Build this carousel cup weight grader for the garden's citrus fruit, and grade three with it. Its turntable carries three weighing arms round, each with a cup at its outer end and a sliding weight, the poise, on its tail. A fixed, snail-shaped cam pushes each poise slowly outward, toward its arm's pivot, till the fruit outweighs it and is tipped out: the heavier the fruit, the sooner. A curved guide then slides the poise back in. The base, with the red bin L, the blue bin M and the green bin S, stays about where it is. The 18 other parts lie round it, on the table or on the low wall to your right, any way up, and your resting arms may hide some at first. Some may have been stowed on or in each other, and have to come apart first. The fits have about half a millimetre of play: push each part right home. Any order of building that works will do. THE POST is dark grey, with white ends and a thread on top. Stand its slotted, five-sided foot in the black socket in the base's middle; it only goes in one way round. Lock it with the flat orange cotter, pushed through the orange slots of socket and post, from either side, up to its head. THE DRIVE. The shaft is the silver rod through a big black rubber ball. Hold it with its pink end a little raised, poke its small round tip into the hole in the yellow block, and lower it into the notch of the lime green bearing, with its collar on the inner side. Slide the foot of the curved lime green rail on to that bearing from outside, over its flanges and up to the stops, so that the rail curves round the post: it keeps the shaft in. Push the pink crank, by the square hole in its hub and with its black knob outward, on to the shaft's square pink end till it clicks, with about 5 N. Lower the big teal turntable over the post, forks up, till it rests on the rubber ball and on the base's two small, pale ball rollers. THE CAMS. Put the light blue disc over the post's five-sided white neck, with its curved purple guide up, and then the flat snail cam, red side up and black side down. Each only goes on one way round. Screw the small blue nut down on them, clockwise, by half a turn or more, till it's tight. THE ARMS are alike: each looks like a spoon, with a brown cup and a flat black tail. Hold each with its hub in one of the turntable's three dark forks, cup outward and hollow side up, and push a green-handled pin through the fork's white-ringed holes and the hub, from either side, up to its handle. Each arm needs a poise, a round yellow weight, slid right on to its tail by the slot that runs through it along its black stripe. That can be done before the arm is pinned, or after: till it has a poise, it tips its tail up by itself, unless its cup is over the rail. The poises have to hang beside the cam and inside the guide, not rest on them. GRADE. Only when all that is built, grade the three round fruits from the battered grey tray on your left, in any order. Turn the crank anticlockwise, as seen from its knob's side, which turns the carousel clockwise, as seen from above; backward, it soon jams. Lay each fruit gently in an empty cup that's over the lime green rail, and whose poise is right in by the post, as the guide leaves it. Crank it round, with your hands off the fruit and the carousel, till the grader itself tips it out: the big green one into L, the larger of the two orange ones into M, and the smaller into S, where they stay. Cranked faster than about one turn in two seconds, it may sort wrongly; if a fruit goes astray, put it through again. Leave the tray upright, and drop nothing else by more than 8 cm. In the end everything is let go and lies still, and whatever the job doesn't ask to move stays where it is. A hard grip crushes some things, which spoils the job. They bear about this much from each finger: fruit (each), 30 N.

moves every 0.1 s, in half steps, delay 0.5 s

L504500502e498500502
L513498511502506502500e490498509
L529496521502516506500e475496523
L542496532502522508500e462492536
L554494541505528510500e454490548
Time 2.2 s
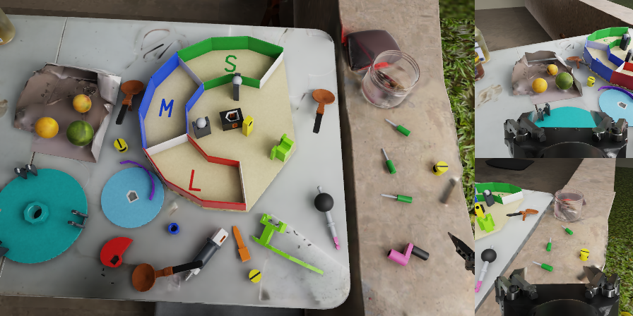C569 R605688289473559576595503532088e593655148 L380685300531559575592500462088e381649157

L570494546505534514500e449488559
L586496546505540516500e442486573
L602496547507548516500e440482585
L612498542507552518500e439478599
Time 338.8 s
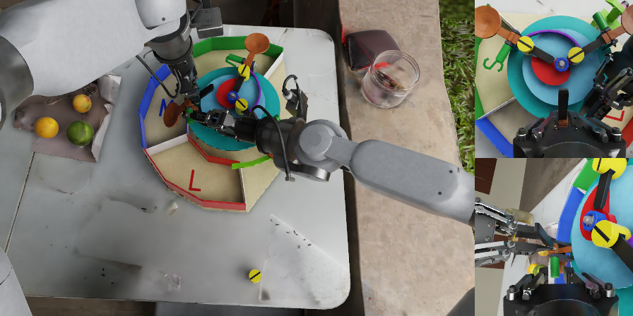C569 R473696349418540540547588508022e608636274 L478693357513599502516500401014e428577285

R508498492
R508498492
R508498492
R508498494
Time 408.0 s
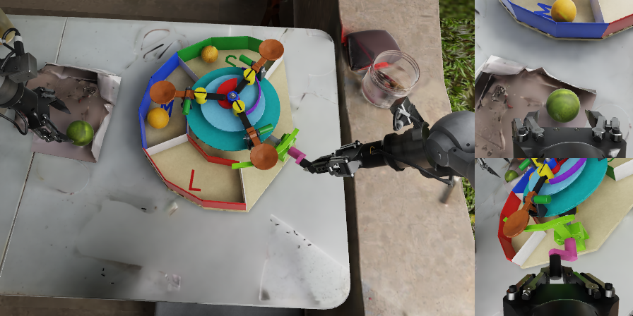C569 R535707324426567507551550570018e618605249 L404713350526596506523500403073e370603263

L508512500
L506510500
L506510500
L506510500
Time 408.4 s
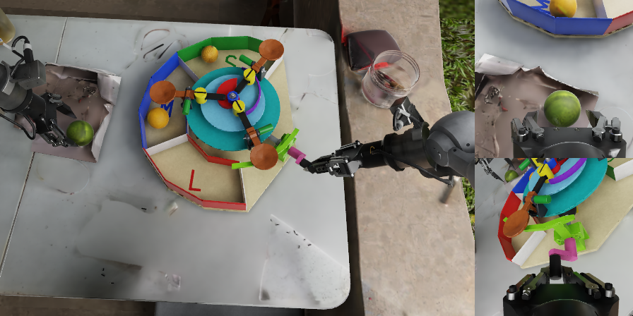C569 R535707324426567507551550570018e618605249 L405719350526596506523500403075e371605266

L506510500
L504506502
L504502502
hold
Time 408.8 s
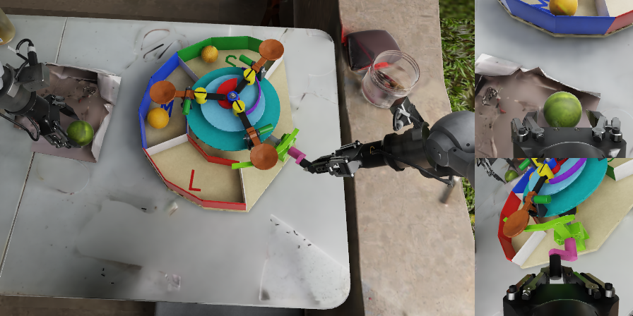C569 R535707324426567507551550570018e618605249 L406721350526596506523500403075e371606267

hold
hold
hold
L502500500500500500494
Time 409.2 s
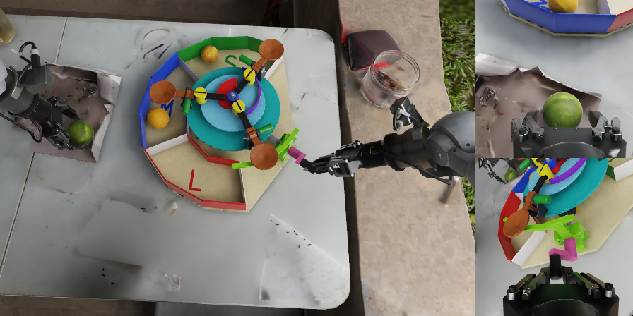C569 R535707324426567507551550570018e618605249 L406723350526596506523499403075e372607267

L500500500500500500494
L500500498500500500488
L500500498500500500488
L500500500500500500488
L498500500500500500489
L500500500500500500490
L500500500500500500494
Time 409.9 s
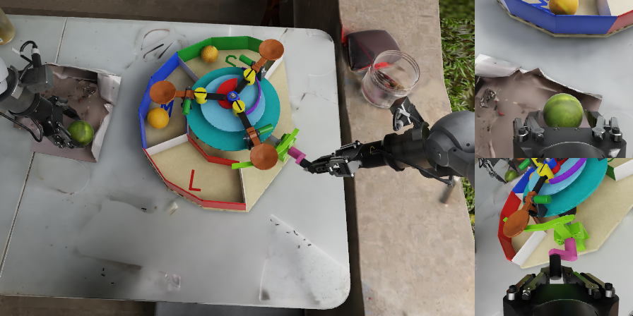C569 R535707324426567507551550570018e618605249 L407723350526596506523500403069e372607268

L500500500500500500494
L500500500500500500494
L500500500500500500504
hold
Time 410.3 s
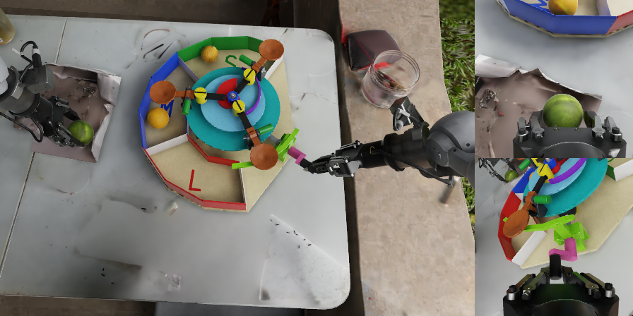C569 R535707324426567507551550570018e618605249 L407723350526596506523500403061e372607268

hold
L500470500
L500440500
L500422506
L498424504
L498426502
L498424502
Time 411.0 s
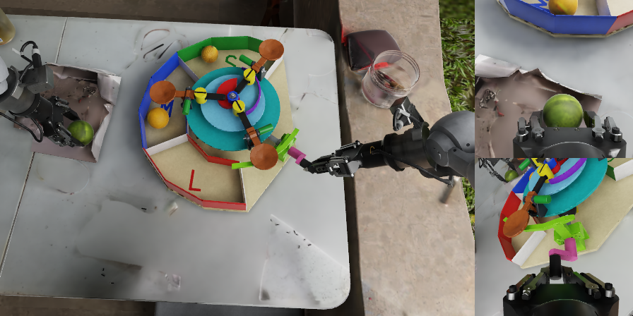C569 R535707324426567507551550570018e618605249 L407722350526596505523499403061e372606267

L500454502
L498484502
hold
hold
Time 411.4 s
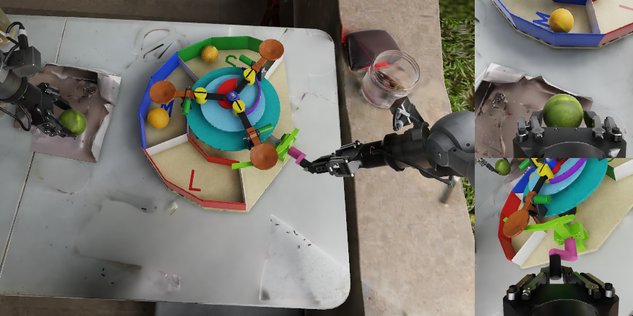C569 R535707324426567507551550570018e618605249 L407708350526596505523499403061e371601264

hold
L544492506502506494500e507496510
L662470510505524478500e528492535
L805442493506548460500e555488567
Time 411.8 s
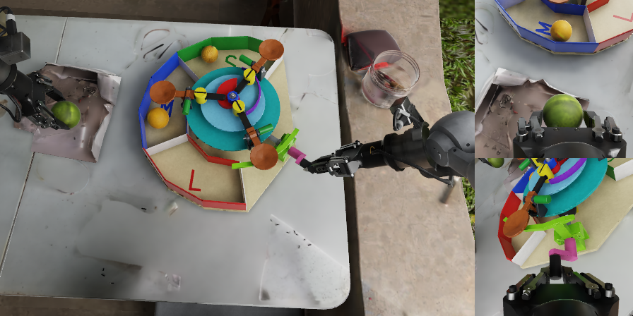C569 R535707324426567507551550570018e618605249 L407700350526596506523500403061e372598262

L721458485503536474500e542492550
L745452448500538468500e549496555
L815430404494546452500e565502569
L733446410496540468500e551500553
L667454408493530474500e540506538
L634460425491522476500e532508532
